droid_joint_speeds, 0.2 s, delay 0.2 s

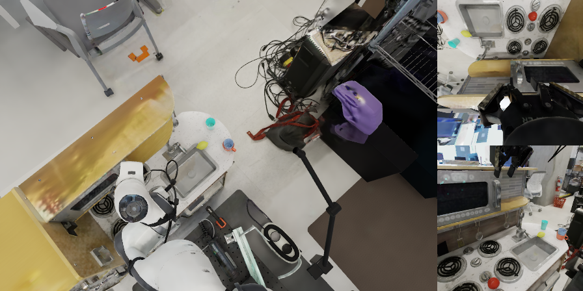R joints -4 6 7 -137 -7 173 5, 619 34 469, 49 3 -87, -6 100 0, 52. Camera 284 -105 1478, 21 -17 -96, -64 -77 0

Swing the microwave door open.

[0.08, 0.10, -0.07, 0.06, 0.01, 0.04, 0.00, 0.40]
